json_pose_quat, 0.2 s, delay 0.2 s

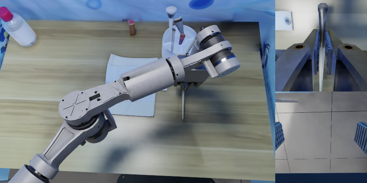R 394 -415 131, -1 2 -100, 100 -3 -1, 81. L 506 -13 61, 5 0 -100, 0 -100 0, 6. Camera 235 92 768, 33 7 -94, 6 -100 -5
{"right": {"position": [0.394, -0.415, 0.131], "rotation": [0.012, -0.716, -0.698, -0.005], "gripper": 0.081}, "left": {"position": [0.506, -0.013, 0.061], "rotation": [0.001, -1.000, -0.001, -0.024], "gripper": 0.006}}

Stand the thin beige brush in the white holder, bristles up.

{"left": {"position": [0.522, -0.007, 0.125], "rotation": [-0.011, -0.985, 0.012, -0.173], "gripper": 0.000}}
